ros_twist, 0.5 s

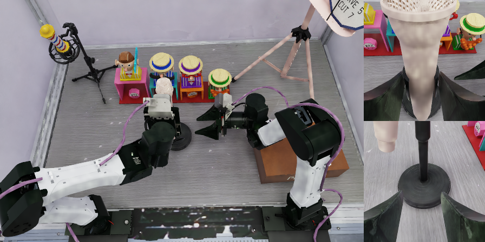R 296 -21 97, 9 99 -7, 100 -9 -3, 49. L 280 77 218, 98 -10 -16, -9 -99 6, 42. Camera -167 13 957, 49 3 -87, -2 -100 -4

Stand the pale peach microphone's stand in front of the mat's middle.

right_twist: {linear: {x: 0.000, y: 0.000, z: 0.000}, angular: {x: 0.00, y: 0.00, z: 0.00}}
right_gripper: {position: 0.050}
left_twist: {linear: {x: -0.002, y: 0.001, z: 0.001}, angular: {x: -0.01, y: -0.01, z: 0.00}}
left_gripper: {position: 0.074}
